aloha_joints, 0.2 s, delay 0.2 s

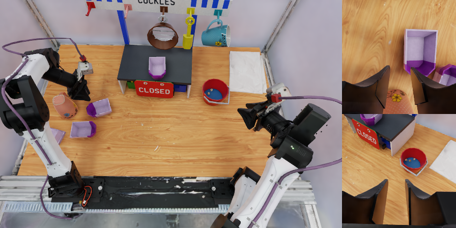R joints -39 37 46 -43 -66 -33, 218 -290 263, 83 51 -23, 52 -85 2, 29. L joints 14 118 93 -70 42 81, 378 311 79, 10 -66 -74, -92 -35 19, 38. Camera -112 -39 855, 46 -1 -89, 0 -100 2
[0.247, 2.053, 1.618, -1.215, 0.728, 1.421, 0.45, -0.674, 0.646, 0.810, -0.755, -1.147, -0.575, 0.35]

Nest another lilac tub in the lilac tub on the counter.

[0.247, 2.082, 1.595, -1.226, 0.759, 1.427, 0.44, -0.674, 0.646, 0.810, -0.755, -1.147, -0.575, 0.35]
